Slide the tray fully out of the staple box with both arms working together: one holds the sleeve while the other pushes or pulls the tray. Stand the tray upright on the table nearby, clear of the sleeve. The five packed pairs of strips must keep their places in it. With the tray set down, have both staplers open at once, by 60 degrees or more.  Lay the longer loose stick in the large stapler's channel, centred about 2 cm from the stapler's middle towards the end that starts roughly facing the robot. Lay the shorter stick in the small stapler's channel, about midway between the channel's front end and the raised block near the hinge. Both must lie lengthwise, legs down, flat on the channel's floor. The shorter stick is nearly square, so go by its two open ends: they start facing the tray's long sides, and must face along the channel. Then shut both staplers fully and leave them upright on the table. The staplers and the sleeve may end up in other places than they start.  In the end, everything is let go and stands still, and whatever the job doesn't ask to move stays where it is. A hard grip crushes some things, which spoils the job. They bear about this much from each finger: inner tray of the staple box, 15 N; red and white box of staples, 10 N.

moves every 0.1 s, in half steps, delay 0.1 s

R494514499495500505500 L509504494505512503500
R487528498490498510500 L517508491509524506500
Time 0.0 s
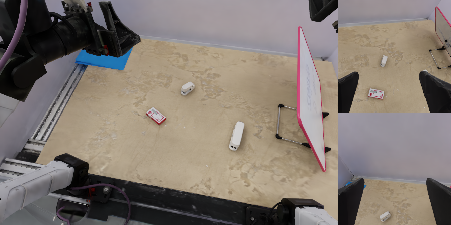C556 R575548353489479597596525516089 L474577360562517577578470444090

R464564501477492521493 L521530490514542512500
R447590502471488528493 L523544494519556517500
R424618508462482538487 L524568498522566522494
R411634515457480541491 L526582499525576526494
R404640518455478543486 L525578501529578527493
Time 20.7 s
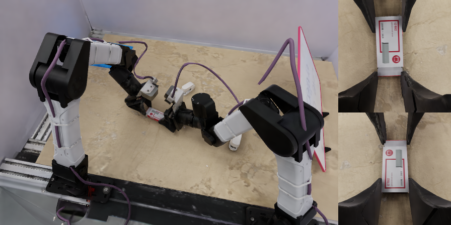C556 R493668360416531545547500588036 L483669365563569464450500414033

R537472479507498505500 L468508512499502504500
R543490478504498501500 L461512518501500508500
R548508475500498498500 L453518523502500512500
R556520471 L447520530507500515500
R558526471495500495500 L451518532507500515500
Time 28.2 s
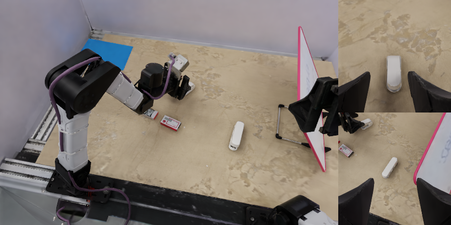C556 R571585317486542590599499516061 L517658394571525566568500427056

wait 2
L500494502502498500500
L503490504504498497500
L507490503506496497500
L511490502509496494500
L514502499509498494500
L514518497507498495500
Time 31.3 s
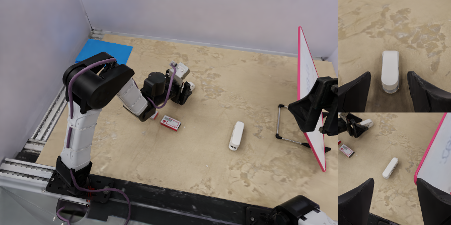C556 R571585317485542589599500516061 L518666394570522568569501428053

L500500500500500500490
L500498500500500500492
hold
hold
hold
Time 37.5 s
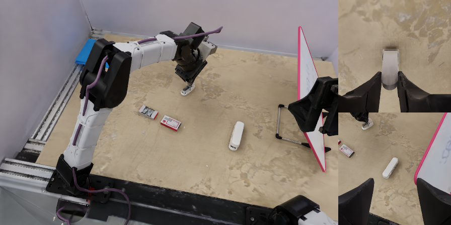C556 R571585317485542589599500516061 L522662397537586536569501428022

L503494504502500498507
L503494504502500498505
L501494504
L501494504
L502494502
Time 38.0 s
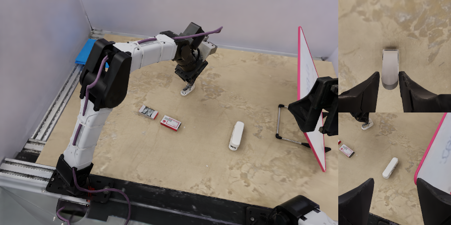C556 R571585317485542589599500516061 L522662397537586536569501428029

L502496502
L505464505507500495516
L506432509512500490516
L513430514515500485517
L518428519519500482507
L523434524527500472500
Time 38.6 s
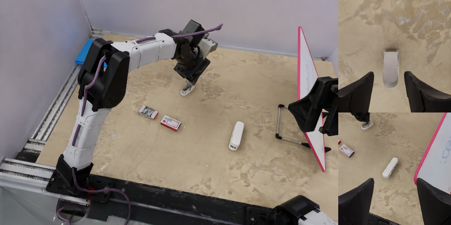C556 R571585317485542589599500516061 L523657399539583539569501428047

L525450524533500467500
L517462517539500460500
L524454520548502450500
L522444518553502445500
L524432520558502440500
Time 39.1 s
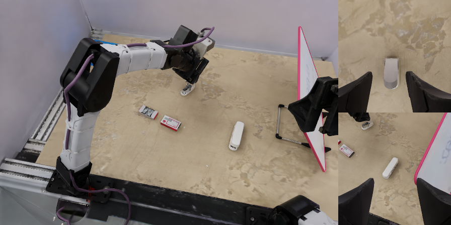C556 R571585317485542589599500516061 L523655399551569552569503428050

L522456518554502443500
L517484513549502446500
L510494508542502451500
L505492505537502457500
L502504502524502467500
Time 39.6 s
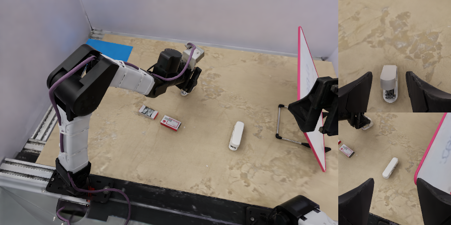C556 R571585317485542589599500516061 L523656397565540565570504428050

L497526494512502479500
L497528494504502489500
L497522494501502494500
L500514498
L499516496
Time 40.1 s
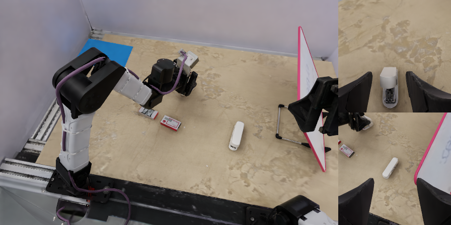C556 R571585317485542589599500516061 L523657397568528568570503429050

L497520496
L497524494
L497524494494502499500
L497520494
L499510496
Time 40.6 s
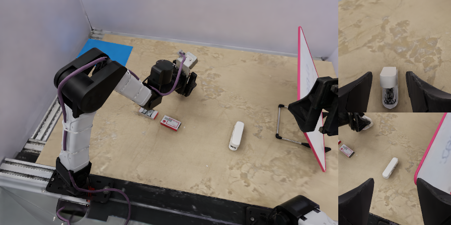C556 R571585317485542589599500516061 L523659397569527567570502428050

hold
L502496502
hold
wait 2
L500498502500500500494
L500498502500500500494
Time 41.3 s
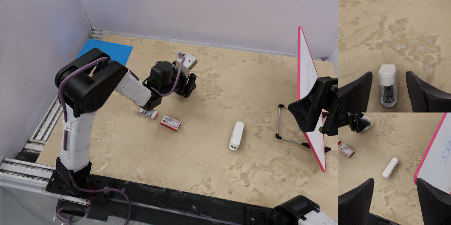C556 R571585317485542589599500516061 L523660397569528567569501428050

L500498502500500500489
L500498502500500500493
L500498502500500500495
hold
hold
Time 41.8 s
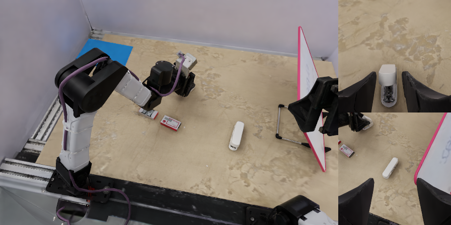C556 R571585317485542589599500516061 L522660397569528567569501428038

hold
L502498500500500500494
L500498500500500500494
L500498500500500500488
L500498500500500500492
L502498500500500500494
hold
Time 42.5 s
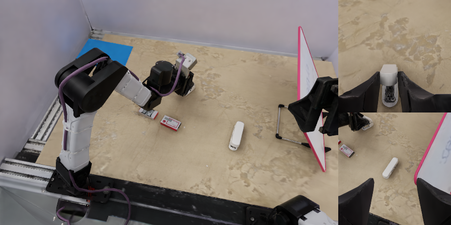C556 R571585317485542589599500516061 L522660397569528567569501428025

L500498500
L500498500
L505492505502500500494
L508486509504500499494
L510460512507500497489
L510438512509500494490
L505454505502500502494
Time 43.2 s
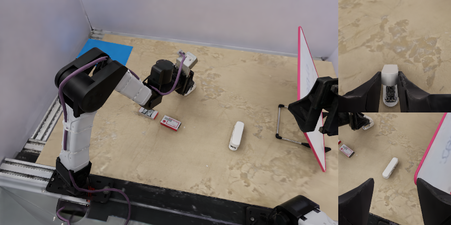C556 R571585317485542589599500516061 L523659397569528567569501428022

L500470500493500507494
L495476495483500519494
L492482491473500529504
L492500489463500542500
L489520486454500549500
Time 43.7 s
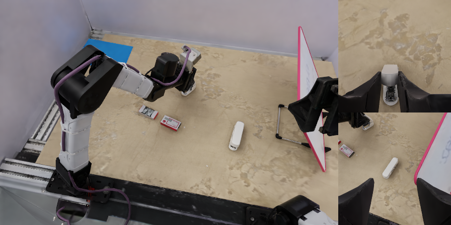C556 R571585317485542589599500516061 L524658398566540563569500428022

L490520488455500551500
L486522488457498551500
L487534486460500548500
L486542482464500545500
L491538483471502538500
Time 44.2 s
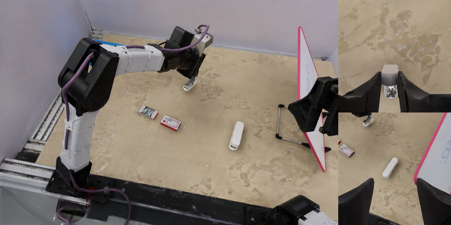C556 R571585317485542589599500516061 L527653402556564553570498428022

L496530489477502531500
L501518496486502523500
L504512501495502515500
L496524491496502513500
L488538482494502513500
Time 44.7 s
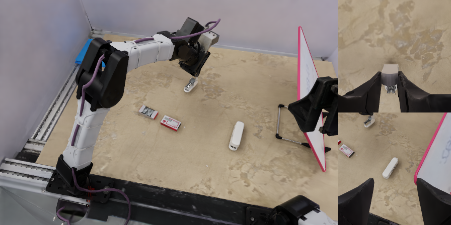C556 R571585317485542589599500516061 L528655404549575545570498429022

L488536482496502513500
L491534483496502511500
L491534483496502511500
L491534483496502511500
L491534483496502511500
L491534483496502511500
L491530485498502511500
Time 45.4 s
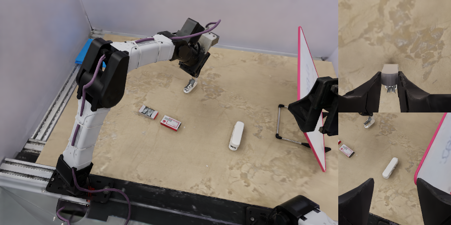C556 R571585317485542589599500516061 L528656403548576545570498429022

L492522491498502509500
L495510497
hold
L498496502
L498496502
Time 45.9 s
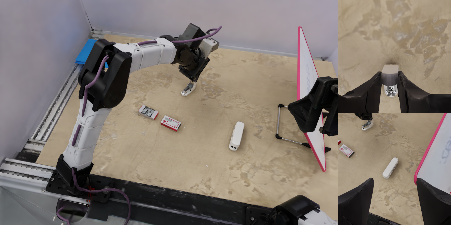C556 R571585317485542589599500516061 L527660401545578543569500428022

L499496504
L499496504
L498496502
L498496502
L498496502
L498496502
L498496502
hold
L502496502
L502496502
L504496501
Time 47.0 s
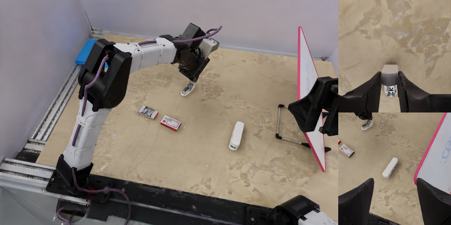C556 R571585317485542589599500516061 L526660401544579543569500428022

L504496501
L504496501
L505496503502500498514
L503496504502500498506
L505496503
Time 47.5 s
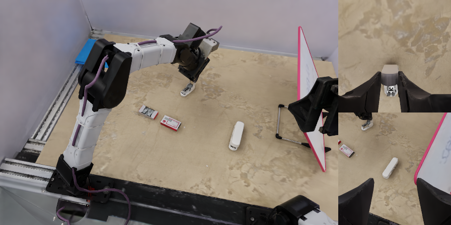C556 R571585317485542589599500516061 L526660401544579543569500428027

L505496503
L505496503
L503498504
L503498504
L503478504505500495516
L505460505509500492516
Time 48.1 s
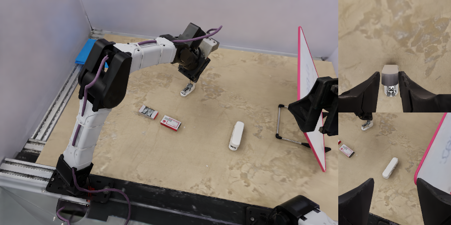C556 R571585317485542589599500516061 L526660401544579543569500428030

L503448504510500490519
L500436500512500490508
L488440490510500490505
L478446480511500492500
L470452469509496492500
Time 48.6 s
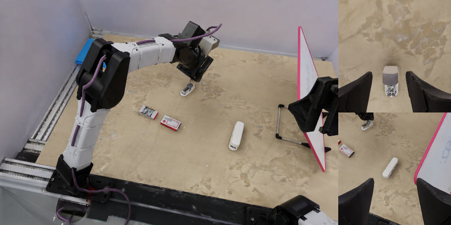C556 R571585317485542589599500516061 L527657401546577545569501428050

L470454461509492492500
L481432453514486489500
L494410446518480486500
L523374437527476479500
L540352431534472473500
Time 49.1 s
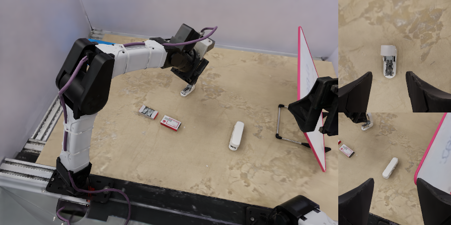C556 R571585317485542589599500516061 L522651393545574550572503431050

L551358423538466466500
L554374419540462462500
L558432410538458466500
L565478404537456469500
L566498394539454468506
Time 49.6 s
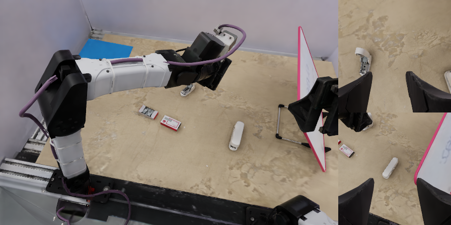C556 R571585317485542589599500516061 L537630375548553570580506440050

L565496390540454466506
L565498392540456464508
L564504394538458464500
L550524411533464467500
L543536425527470471500
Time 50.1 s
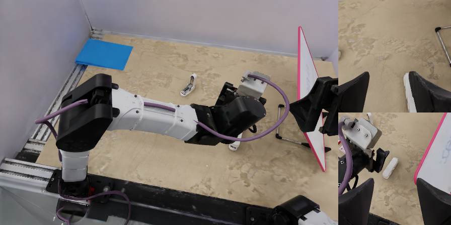C556 R571585317485542589599500516061 L554632348544527585588506453059

L526554456520476474500
L516566477514482479500
L501580496510486486500
L490594502507490495500
L480592504505494503500
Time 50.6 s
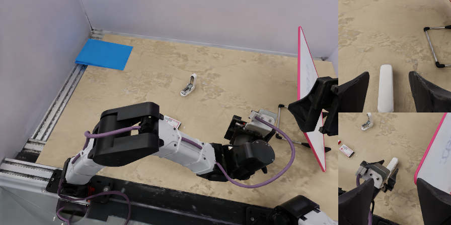C556 R571585317485542589599500516061 L562646338540513591592500460059

L476582504503494507500
L478550504501496508500
L480526504501496506500
L480514504501496504500
L480514502501496504500
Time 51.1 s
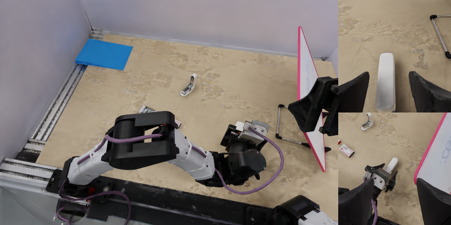C556 R571585317485542589599500516061 L561656338539513591592501461059

L480514502501496506500
L480514502501496506500
L482512503501496506500
L488508502
L494502501
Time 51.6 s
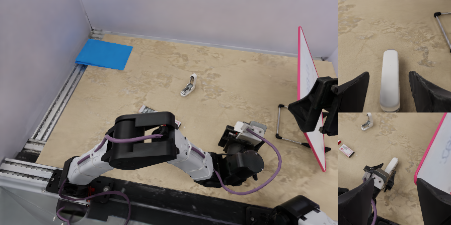C556 R571585317485542589599500516061 L559657339537513592592503462059

hold
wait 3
L505498503502502498500
L509496506503504495500
L512506510505506493500
L516518511505508495500
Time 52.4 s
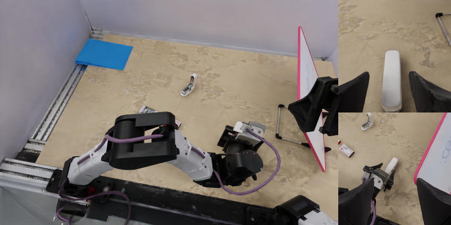C556 R571585317485542589599500516061 L559657339537512592593503463059

L517538513506508497500
L515548515504508501500
L510544512502506502500
L510534508
L511518504
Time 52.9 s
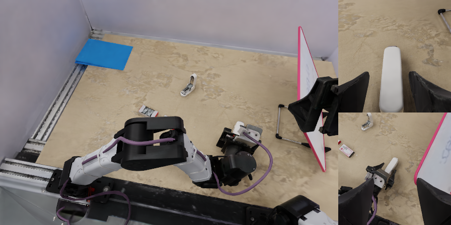C556 R571585317485542589599500516061 L560663341537510592592504462059

L513510502
L511508502
L511506502
L511508502
L509508502
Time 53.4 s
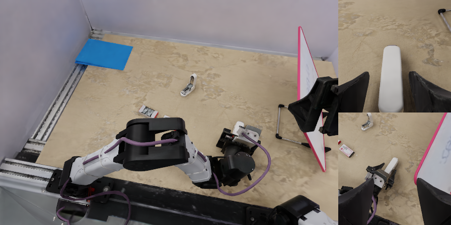C556 R571585317485542589599500516061 L560664341538509592592503462059

L508508500
L506504501
L506500499
L504498499
L502496500
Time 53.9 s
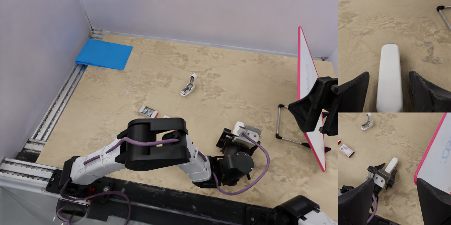C556 R571585317485542589599500516061 L560665341540510591592503460059

hold
hold
L500498500500498502494
L500498500500498502494
L502498500500500500489
L502498500500500500493
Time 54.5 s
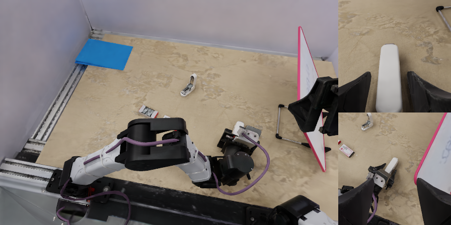C556 R571585317485542589599500516061 L561665341540510591592503460053

L502498500500500500495
hold
hold
hold
L500500500500500502494
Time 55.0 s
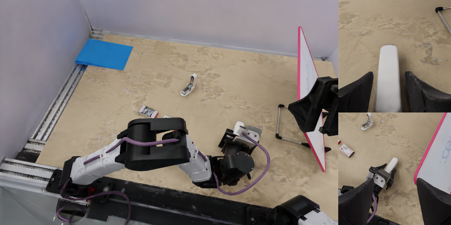C556 R571585317485542589599500516061 L561665341540509591592503460047

L500500500500500502494
L500502500500500502488
L500502500500500502491
L500502500500500502494
hold
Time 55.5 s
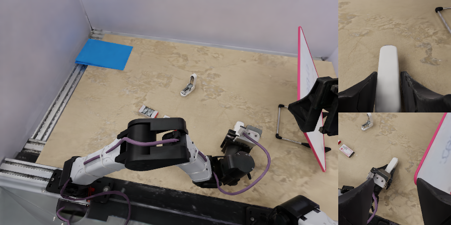C556 R571585317485542589599500516061 L561665341540509591591503460034

hold
hold
L502484500499500496494
L504468499499500494494
L510452500498500490488
L518434501499500484490
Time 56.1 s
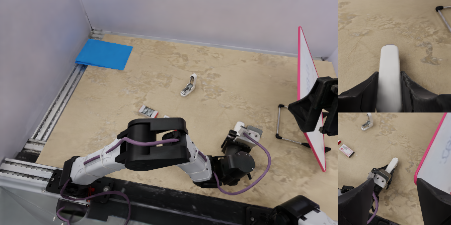C556 R571585317485542589599500516061 L561665341540510591591504460029

L516444499492500489494
L511456496487502494494
L499460494472502503494
L487464494461502509504
L475458495450500515500
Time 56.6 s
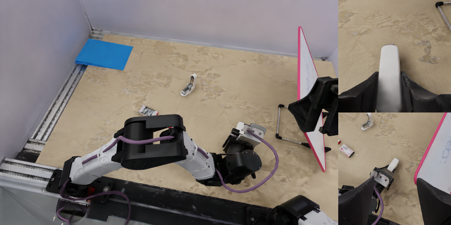C556 R571585317485542589599500516061 L562664341539517590591506459029

L464452493442498517500
L456446492438498516500
L447444490436498516500
L439448487438498518500
L439452487438498518500
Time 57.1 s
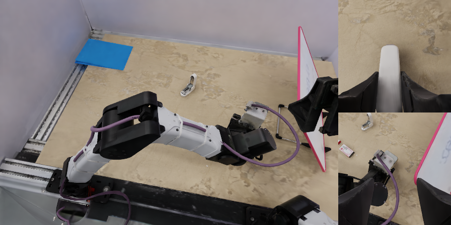C556 R571585317485542589599500516061 L558659342535550579590505456029

L436480484437496524500
L434504484436496530500
L434498486438496530500
L436498486438498530500
L439502487442498529500
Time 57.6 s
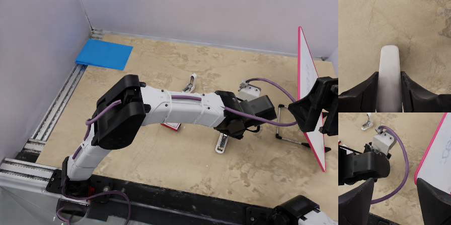C556 R571585317485542589599500516061 L550656343525579556590503456029

L442500486444498527500
L446498486450498526500
L450496485453498523500
L455498486457498522500
L457500488460500524500
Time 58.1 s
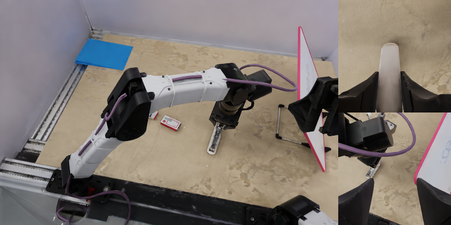C556 R571585317485542589599500516061 L543655344513594531591501458029

L468502492463500521500
L477504496469500518500
L486504499478500512500
L492504500485500507500
L487506494489500508500
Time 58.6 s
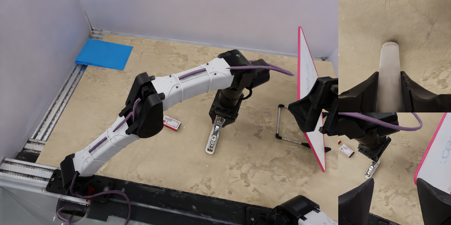C556 R571585317485542589599500516061 L543657347507598516591501460029

L482510489491502508500
L482510489493502507500
L484506491495500507500
L489496494
L491492496
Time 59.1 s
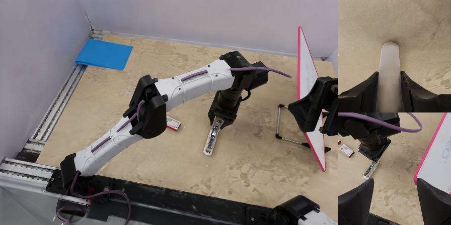C556 R571585317485542589599500516061 L542659346503599513591502459029

L493492495
L493492495
L493494495
L493494497
L495494497
L495494497
L495494497
L495494497
L496494499
L498494500
L498494500
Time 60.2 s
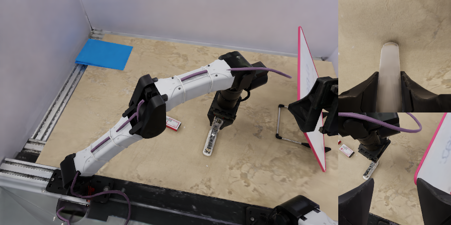C556 R571585317485542589599499516061 L541659346503599512591503459029

L500494500
L500494502
L500494502
L500494502
L502494502
L502494502
L503494504
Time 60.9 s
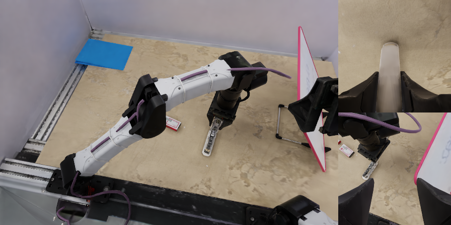C556 R571585317485542589599499516061 L541659346502599512591503459029

L505494503
L505496503
L504496501
L504496501499500496514
L504496501499500496506
L507478503503500493521
L507468503504500491513
L505462495504500491517
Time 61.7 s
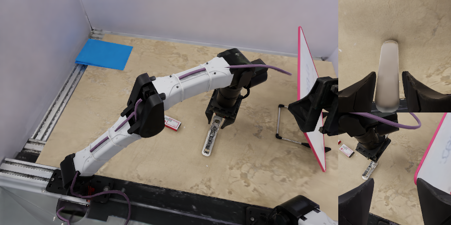C556 R571585317485542589599499516061 L541657346504599513591501459045

L504456489504498489506
L497462472504498491500
L490476459
L484484460505502495500
L489486461511506492500
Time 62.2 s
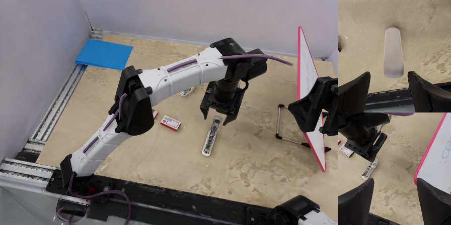C556 R571585317485542589599499516061 L538647343509599514592497461056

L471486487521508490500
L460480514530508486500
L439478546539508482500
L429476568545510479500
L414486585551510478494
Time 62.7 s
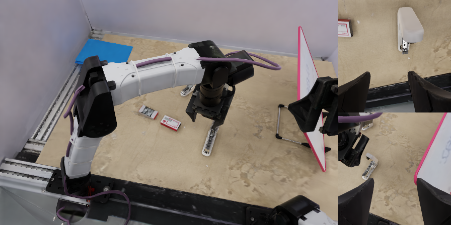C556 R571585317485542589599499516061 L525640339515596523591496458056

L406494597553512480494
L402512598556512481488
L407520599554514482488
L418538595552514482488
L429546591550512483488
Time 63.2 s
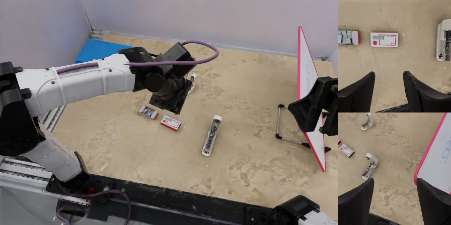C556 R571585317485542589599499516061 L500639350527585545589496455041

L442562580546512485488
L451570572542514486488
L459578563535512489488
L465582553527512493490
L483570542518510497494
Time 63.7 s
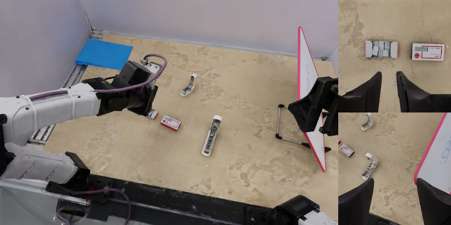C556 R571585317485542589599499516061 L481653360531574560590499456020

L496558533512508498500
L509542525508508499500
L509544515503506504500
L507538507499506504500
L507532507499506504500
